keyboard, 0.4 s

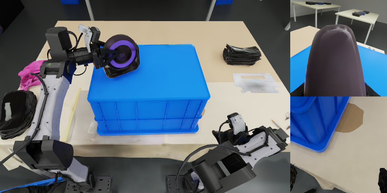R 362 690 292, -27 68 68, 93 0 36, 93. L -113 396 485, 90 12 42, 44 -12 -89, 42. Camera 849, 0 82 57, 100 -1 0

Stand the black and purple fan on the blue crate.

L> d91 f20 w3 e14 x42
